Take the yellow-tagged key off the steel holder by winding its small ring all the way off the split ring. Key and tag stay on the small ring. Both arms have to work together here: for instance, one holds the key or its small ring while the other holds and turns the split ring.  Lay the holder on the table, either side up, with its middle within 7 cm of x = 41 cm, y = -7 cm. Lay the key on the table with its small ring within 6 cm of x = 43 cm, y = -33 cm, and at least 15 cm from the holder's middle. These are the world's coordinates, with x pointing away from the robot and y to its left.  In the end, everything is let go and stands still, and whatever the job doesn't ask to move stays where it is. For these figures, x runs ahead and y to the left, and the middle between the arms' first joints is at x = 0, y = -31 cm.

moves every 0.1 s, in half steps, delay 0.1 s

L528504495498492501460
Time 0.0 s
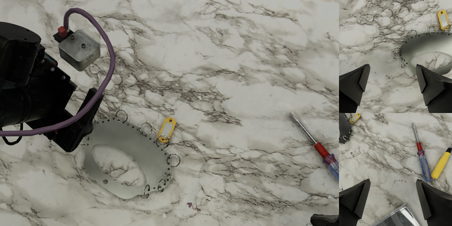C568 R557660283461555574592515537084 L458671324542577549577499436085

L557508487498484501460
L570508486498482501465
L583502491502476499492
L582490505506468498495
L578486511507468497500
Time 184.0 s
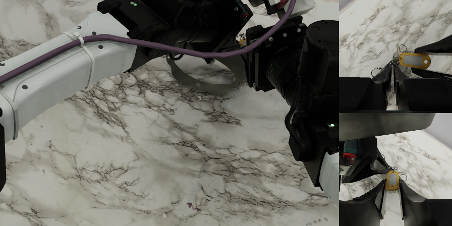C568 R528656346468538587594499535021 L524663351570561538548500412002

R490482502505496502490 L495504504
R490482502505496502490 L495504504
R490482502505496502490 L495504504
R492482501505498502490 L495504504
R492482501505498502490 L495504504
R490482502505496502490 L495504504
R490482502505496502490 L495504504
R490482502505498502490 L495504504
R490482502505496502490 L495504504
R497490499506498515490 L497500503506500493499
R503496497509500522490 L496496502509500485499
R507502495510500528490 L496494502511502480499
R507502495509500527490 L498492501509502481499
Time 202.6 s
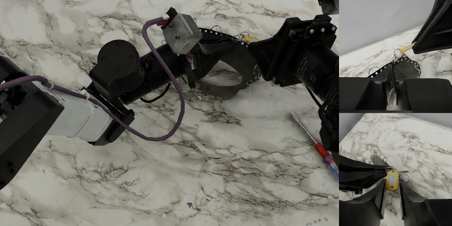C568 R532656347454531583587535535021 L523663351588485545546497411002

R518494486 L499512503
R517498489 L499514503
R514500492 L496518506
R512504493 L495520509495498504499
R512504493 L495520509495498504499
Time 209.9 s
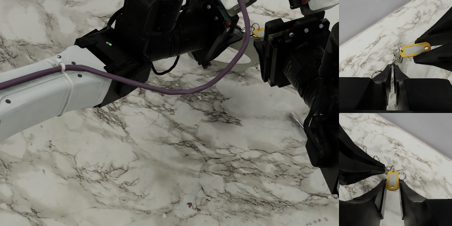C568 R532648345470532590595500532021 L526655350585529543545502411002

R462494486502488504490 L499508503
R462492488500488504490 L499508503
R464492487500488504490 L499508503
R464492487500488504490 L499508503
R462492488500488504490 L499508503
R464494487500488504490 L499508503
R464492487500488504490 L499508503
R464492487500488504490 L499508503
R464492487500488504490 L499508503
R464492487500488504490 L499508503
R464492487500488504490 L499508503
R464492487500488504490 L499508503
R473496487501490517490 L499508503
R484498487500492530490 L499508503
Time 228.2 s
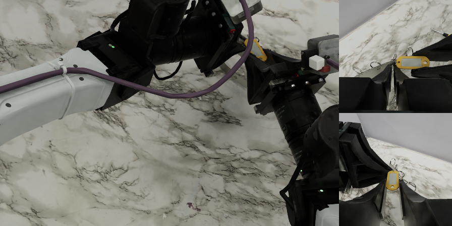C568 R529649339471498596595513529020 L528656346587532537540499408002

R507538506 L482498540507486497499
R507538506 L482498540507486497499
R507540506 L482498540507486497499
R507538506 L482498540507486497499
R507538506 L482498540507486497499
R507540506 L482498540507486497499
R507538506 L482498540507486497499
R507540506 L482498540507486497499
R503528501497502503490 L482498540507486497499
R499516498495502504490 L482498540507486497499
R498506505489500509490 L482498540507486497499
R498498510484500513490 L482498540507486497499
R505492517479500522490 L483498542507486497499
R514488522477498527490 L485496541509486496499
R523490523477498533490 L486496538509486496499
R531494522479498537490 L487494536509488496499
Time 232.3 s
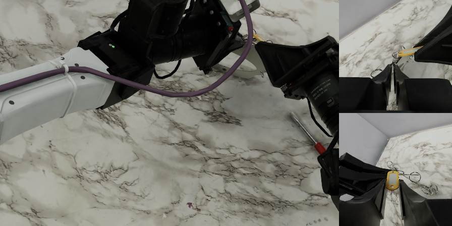C568 R534650343460506592566571524020 L527657348586531541543500410002

R516516502495508498490 L491488519506494498499
R515516500495506498490 L492490518506494498499
R513516499495506498490 L492490516504494498499
R510514498495504498490 L491492515504496498499
R510514498495504498490 L491492515504496498499
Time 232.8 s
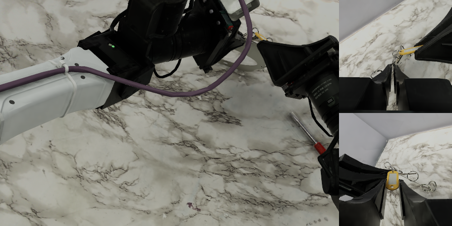C568 R535650343462506592566571523020 L527657349586531541543500410002

R508514499495504498490 L491492515504494498499
R508514499495502498490 L491492515504494498499
R507514497 L491492515504496498499
R507512497 L491490515504496498499
R506510498 L491490515504494498499
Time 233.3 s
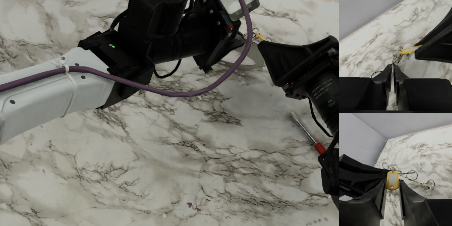C568 R535651343463507593567571522020 L527657349586531541543500410002

R506508498 L491490515504496498499
R506508498 L491488515504496498499
R506508498 L491488515504496498499
R506508498 L491488515504496498499
R506508498 L491488515504496498499
R506508498 L491488515504496498499
R506508498 L491488515504496498499
R506508498 L491488515504496498499
R506508498 L491488515504496498499
R506508498 L491488515504496498499
R503508497499498498490 L490488513505492496499
R502508495498496496490 L489488511506488493499
R500508496500492494490 L489490509507484491499
R500508494501488493490 L487490505506480489499
R498506494503484492490 L487486505507474486499
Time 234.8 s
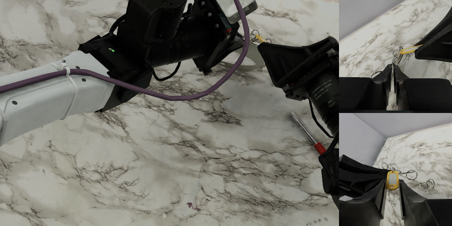C568 R536652343461508592568570522020 L528658348586527543545500411002

R498502494507482491490 L485482506507472486499
R493502494507480491490 L480482504506468484499
R490500496509476490490 L478482505506466484499
R486500497509474490490 L476482504506464484499
R486500497511474489490 L476480506506464484499
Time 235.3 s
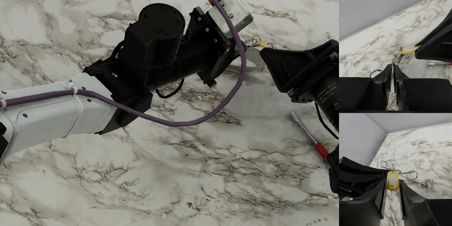C568 R536653341454507588569566530020 L528659347583518553554499416002

R485500495511472489490 L476482504506464484499
R485500495511472489490 L477482501508464484499
R488500496511470489490 L476482499508462484499
R490500496511470489490 L478482498509462481499
R491500495511470489490 L480482498509464481499
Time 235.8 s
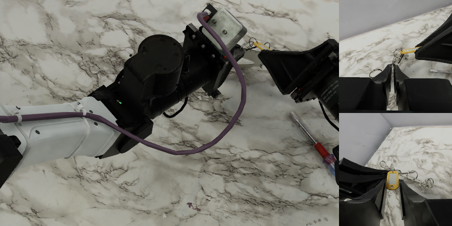C568 R535652341443505582567560543020 L526659345574509566567497426002

R494502496511472489490 L481482497509466481499
R494506496510472492490 L482486499510468483499
R496508495508474492490 L483490496510468483499
R496510495508474492490 L483490496510470483499
R498510494508476492490 L484490494510470483499
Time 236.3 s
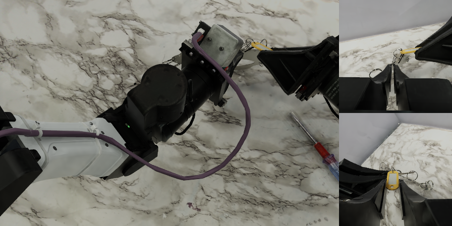C568 R534652341435503576565555553020 L526659344565500576576496435002

R498508494508476492490 L484488494511472485499
R498508494506476493490 L484490494510474487499
R498508494504478494490 L484488494510476487499
R498510494505480496490 L484490492509478490499
R500510494501484497490 L484490494506484493499
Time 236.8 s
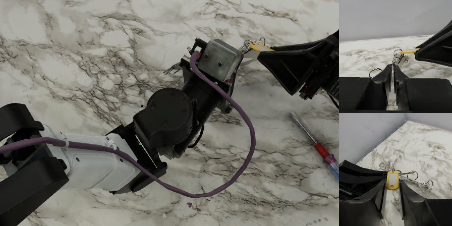C568 R534652341428502569561549562020 L525659343556492583582493444002

R500512496499488498490 L485490495506488498499
R500510496497490499490 L488490496504490498499
R501510497497492499490 L488490496504492498499
R501512497497492499490 L488490496504492498499
R503512497496492500490 L488490496502492499499
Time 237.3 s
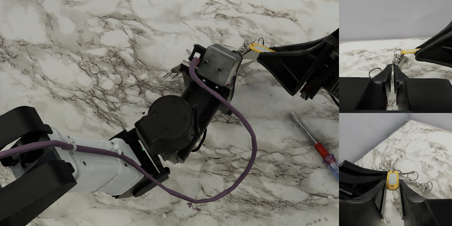C568 R534652340427501568560547564020 L525659343554490584583492445002

R503512497496492500490 L488490496502492499499
R503512497496494500490 L488492496502492499499
R503512497496496500490 L488492496502492499499
R503512497 L488492496502492499499
R501512497 L488492496502492499499
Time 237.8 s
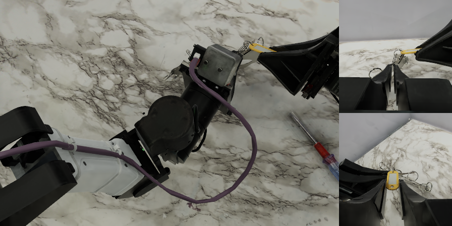C568 R534652340425501566559547566020 L525659343554490584583492446002

R501512497 L488492496502492499499
R501512497494498502490 L488492496502492499499
R500510500491498499490 L488492496498492496499
R499508503490500498490 L488490498497492493499
R497506503487500495490 L488490498494494490499
R496504506486502493490 L488490498490494487499
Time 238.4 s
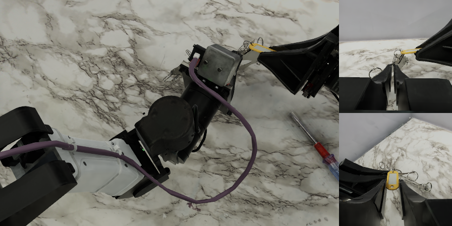C568 R534652341424504565559547566020 L525659343553490584584490446002

R494502507485502489490 L488490498487494484499
R492498506484502487490 L487488499483494481499
R488496507482502484490 L487488499483494479499
R485494506482504482490 L487486499481496480499
R483492507481504480490 L487484499478496479499
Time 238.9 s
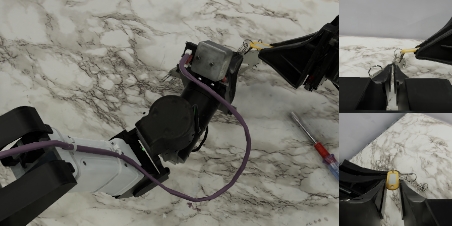C568 R534652342424513564561548563020 L525660343551491585583479448002

R483492507481504480490 L488486496478498479499
R487492505481506480490 L489486494476498480499
R488496503482506482490 L491488493476498480499
R488502503483508481490 L490494491474498480499
R488506503483508481490 L490496491474498480499
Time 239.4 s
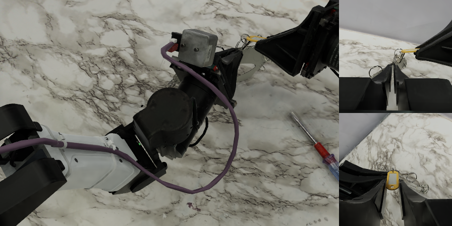C568 R532649344427526563567548557020 L524658344550494586579462452002

R489506505483508481490 L489496494474500480499
R489506505483506481490 L489496494474500480499
R490506502485506480490 L490494491475500482499
R492508501485508480490 L492496490475500482499
R493508499485508480490 L493496488478502483499
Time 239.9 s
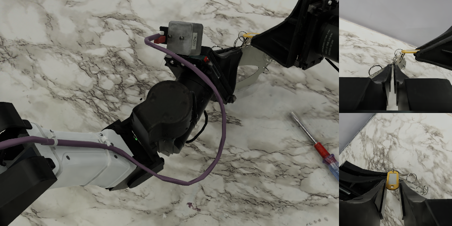C568 R530648345431537562572545553020 L524658345548499587574447458002

R494506500486508482490 L493494488478502483499
R495508498488508481490 L493494488480502484499
R497508497489508483490 L493494488481504486499
R497506497491508484490 L495494487482504488499
R497506499492508486490 L495494487483504490499
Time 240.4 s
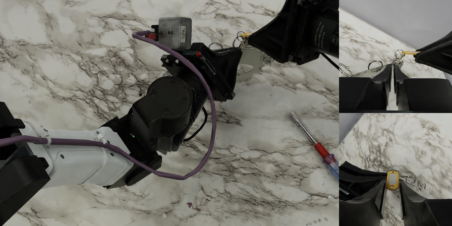C568 R529648346436546562577542548020 L523658345547502588568435465002

R498506496493506488490 L495494489486504493499
R500506496494506492490 L495494489490506496499
R498506496495504493490 L497492488493506499499
R498502496497504493490 L496492486494506502499
R497502497498502494490 L498494486494506502499
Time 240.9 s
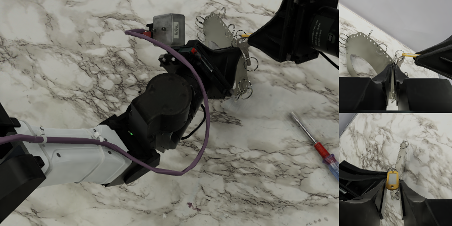C568 R530649346438548562578542546021 L523658345547503588565432468002

R496500495498502494490 L498494486494506502499
R497500497 L499494487496506502499
L502494490
L505494491
L506494493
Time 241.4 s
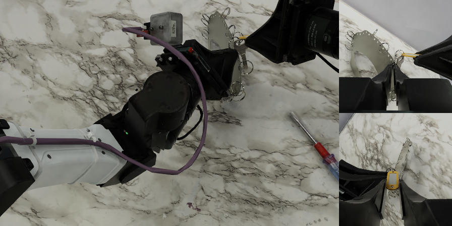C568 R529650345439550561579541545020 L522658344548507587566432469002

R503498501 L506494493
R503496501 L505492496
R501494502 L505492496
R501494502 L505492496
R501494502 L506492498
R501494502 L506492498
R501494502 L506492498
R501494502 L504494498
R501494502 L504494498
R501494502 L504494498
R501494502 L504494498
R501494502 L504494498
R501494502 L504494498
R501494502 L504494498
R500494500 L504494498
R498494501 L504494498
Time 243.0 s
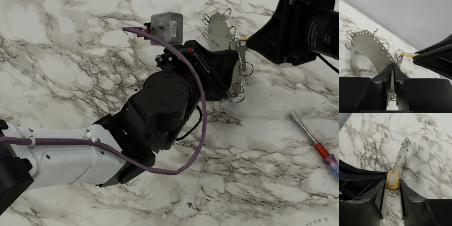C568 R529650345440551562580540545020 L522658344549507587566432468002

R498496501 L504494498
R498496501 L504496498
R495494498 L505500496
R492494497 L505500496
R492496497 L505500496
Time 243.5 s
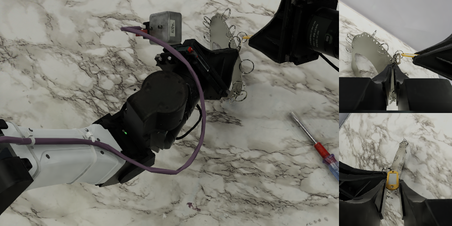C568 R530650346441551563581539544020 L522657344549506587565431468002

R492496497 L503500497
R493496499 L503500497
R493496499 L503500497
R493496499 L503500497
R493494494500498504490 L503500497
R492492492499496507490 L503500497
R488486488500498506490 L503500497
R484480483500498506490 L503500497
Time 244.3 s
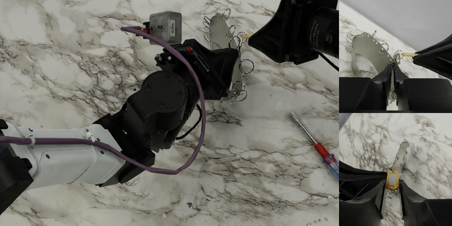C568 R530650346440550562580540545020 L522657344549506587565431468002

R481480480502498506490 L503500497
R478478479505498507490 L503502497
R479484481504498505490 L502508499
R477488481506498504490 L500512500
R477490481506498504490 L497512503
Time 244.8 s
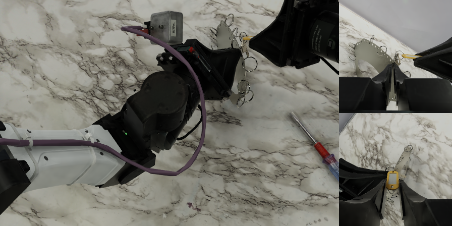C568 R530647344440548564580538546020 L523656343550504587564431467002

R476490480506496504490 L497512503
R476488480505494502490 L495512504
R475488482503492501490 L494512507
R475488482503492501490 L494512507
R475488482501492502490 L494512507
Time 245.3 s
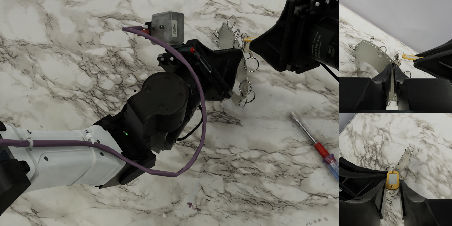C568 R530647343441546566581536547021 L523656343550504586564431466002

R475488482501492502490 L494512507
R475488482499492503490 L496512506
R475488482499492503490 L496512506
R478488483499492503490 L495512504
R483490485499494503490 L495512504
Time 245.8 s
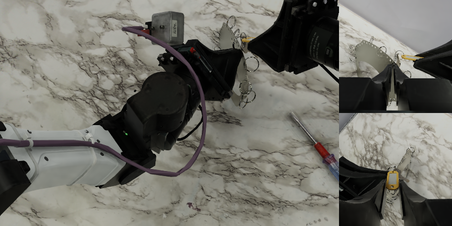C568 R528646342440545566580535549020 L523655343550504586564431466002

R488496488497496503490 L495512504
R496504491495496504490 L494516502498498505499
R497502493 L494516502498498505499
R496502495 L494514502
R498500494 L494512502
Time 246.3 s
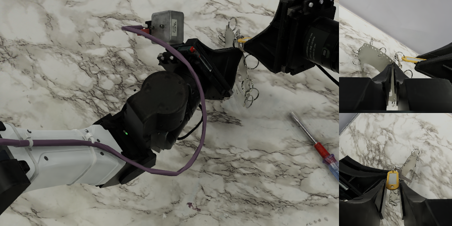C568 R527646341440545566580535549020 L523655343550504586564431466002

R496502495 L497510503
R496500495 L497510503
R498502494 L495510504
R498500496 L495510504
R497500497 L495510504
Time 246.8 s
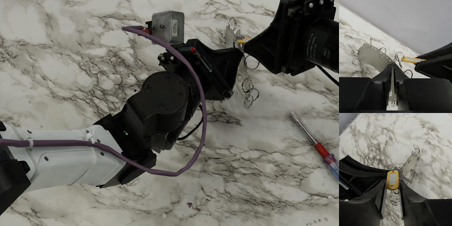C568 R528646341439545565579536549020 L523655343551504586563431466002

R497500497 L493510505
R496500500 L493510505
R496500500 L493510505
R496500500 L493510505
R496500500 L493510505
R496500500 L493510505
R496500500 L493510505
R496500500 L493510505
R496500500 L493510505
L493510505
L493510505
L493510505
R496500500 L493510505
L493510505
L493510505
L492510508
L492510508
L493510505
L493510505
L494510507
L492510508
L492510508
L494510507
L493510505
L492510508
L492510508
L494510507
L492510508
L492510508
L492510508
L492510508
L492510508
R495500498505496496490 L492510508
R496500495510492492490 L492510508
R495500493512488488490 L494510507
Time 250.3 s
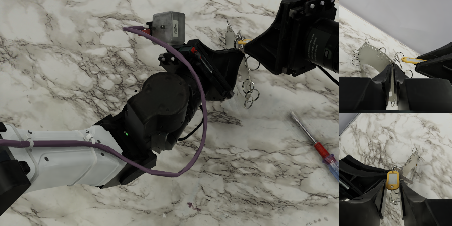C568 R527646341438545564579534552020 L523655343551504586563431466002

R494500492516486487490 L492510508
R493500488517486484490 L493510505
R494502485519484483490 L494510507
R494500485519484483490 L492510508
R491502484518484482490 L492510508
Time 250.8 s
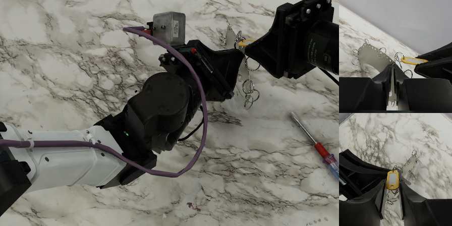C568 R528646340437544563576524560020 L524655342551504586563431466002

R491502484514488486490 L490508508
R492500486509492490490 L490508508
R493500488504496494490 L489508509499494503499
R493502488 L489510509499494503499
R491502489 L489508509499494503499
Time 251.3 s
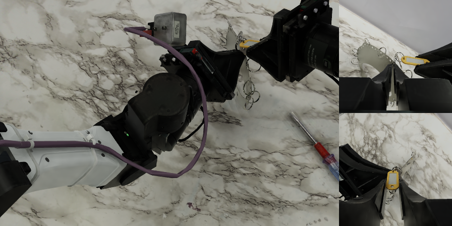C568 R528646340436544563574516565020 L524655342552504586563431465002

R493502488 L489508511499494503499
R494500490 L489508511499494503499
R494502490 L488508512499494503499
R494500492 L488508512499494503499
R494502492 L488508512499494503499
R494500492 L488508512499494503499
R494500492 L488508512499494503499
R494502492 L488508512499494503499
R494500492 L488508512499494503499
R494502492 L488508512499494503499
R494500492 L488508512499494503499
R495500489 L488508512497494503499
R497498488496502502490 L488508512498496505499
R498498486 L488508512495498509499
R499496483494504502490 L488508512491502510499
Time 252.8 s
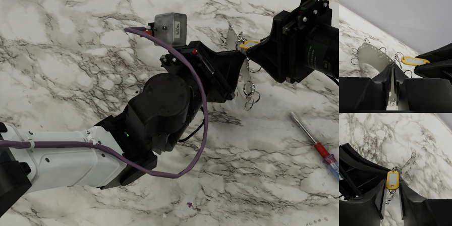C568 R528646339436544563574516565020 L524655342552504585563431465002

R496496484494502502490 L486508512488504514499
R494496485494502502490 L484508513485506517499
R493496488494502502490 L480506515482506520499
R493496488494502502490 L480506515482508520499
R495496487494502502490 L478508516481508521499
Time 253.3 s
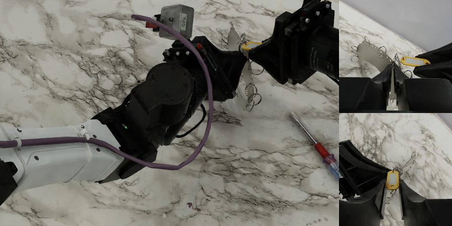C568 R529646339436544563575516565020 L525655342557513581566433465002

R493496488495502504490 L478508516482508520499
R492496486495502504490 L478508516482508520499
R490496487495502504490 L476506516482508520499
R490494487495502504490 L476506516482508520499
R488496486493502503490 L475506517483508522499
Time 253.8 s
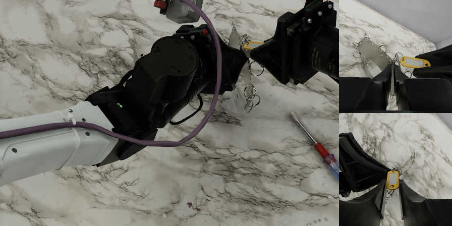C568 R529646339436544564575515564020 L526655342562526574568436465002

R488496486493502505490 L475506517485508521499
R488494486493502505490 L473506518485508521499
R485494485493502505490 L473506518486506519499
R485494485493502505490 L473506518486506519499
R485494485493502505490 L473508518486504519499
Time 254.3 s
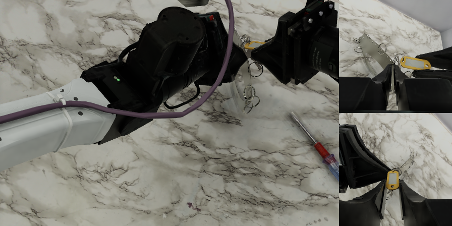C568 R530646339437544564575516564020 L525655342565540565572440465002

R485494485493502505490 L475506517488504518499
R485494485493502505490 L475506519493500514499
R488494486494502502490 L478508520498498510499
R488496488494502502490 L481510521500496506499
R489494489 L481508523502494504499
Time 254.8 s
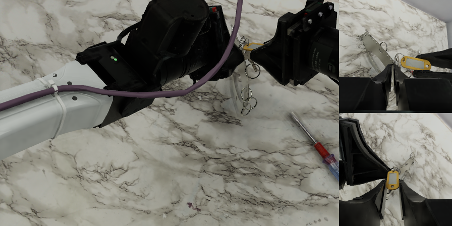C568 R529646338436544563575517563020 L524655341565547560574442465002

R490494491 L482506525502494504499
R490492491 L483506527503492503499
R490492491 L481506527503492503499
R491492493 L483506527503492503499
R491492493 L481506527503492503499
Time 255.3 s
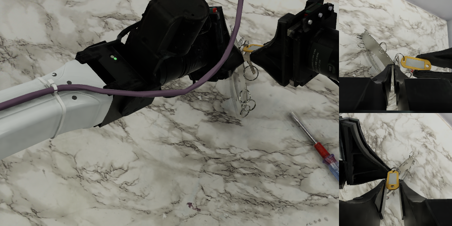C568 R529646338437545563575518563020 L524655340565548559574442465002

R491492493 L483506527503492503499
R489492494 L481506527503492503499
R491492493 L483506527503492503499
R491492493 L483506527503492503499
R488492492495506504490 L481506527503492503499
R487492490490512508490 L483506527503492503499
R485490491488516512490 L482506529503492503499
R484490492488520514490 L480506530505490502499
R480488493486520514490 L481506532505488502499
R479486491488520514490 L480504534505488502499
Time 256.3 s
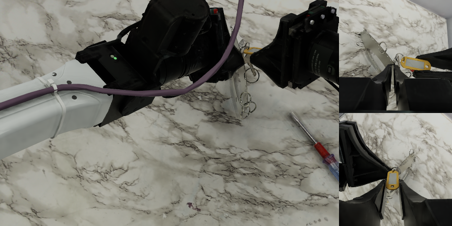C568 R529646337441546566580526554020 L525655339567548557573442464002

R477486492488518514490 L480504534506488504499
R475486491490514513490 L480504534506488504499
R475486491492512512490 L480504534508488503499
R472486490494510511490 L479504537507486501499
R472486490494510511490 L480504536507486501499
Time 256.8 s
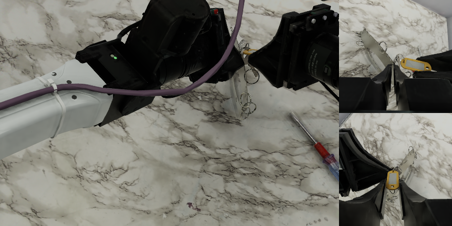C568 R529646336445547569584533544020 L525655339567549557573442464002

R470486491494510511490 L480504536507486501499
R473486492496506510490 L480504536507486501499
R473486492499502507490 L480502536507486501499
R474486494 L480502536507486501499
R474486494 L480502536507486501499
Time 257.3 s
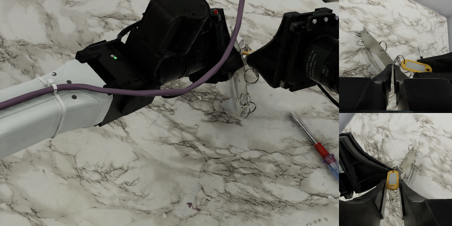C568 R529646336447547571585536539020 L525656339566549557573442464002

R474486494 L480502536507486501499
R474486494 L480502536507486501499
R474488494 L480502536507486501499
R474488494 L480502536507486501499
R474488494 L480502536507486501499
R474486494 L480502536507486501499
R474486494 L480502536507486501499
R474488494 L480502536507486501499
R474488494 L480502536507486501499
R472488496 L480502536507486501499
R471488499 L480502536507486501499
R472490501 L480502536507486501499
R470490502 L480502536507486501499
R469492504 L480502536507486501499
R470492506 L480502536507486501499
R468492507 L480502536507486501499
R466490508 L480502536507486501499
R464490508 L480502536507486501499
R463488509 L480502536507486501499
R463488509 L480502536507488501499
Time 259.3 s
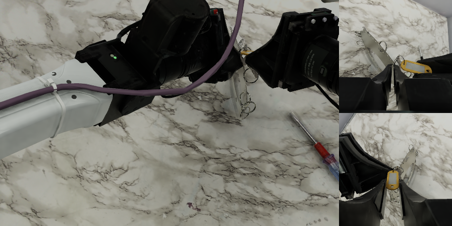C568 R528646336448548571585536538020 L524656339566549557573442464002

R461488510 L482502536507488501499
R463488509502496504490 L482502536507488501499
R464488506502496504490 L483502533507488501499
R464490508502494506490 L482502534507488501499
R464490508504494505490 L483502533507488501499
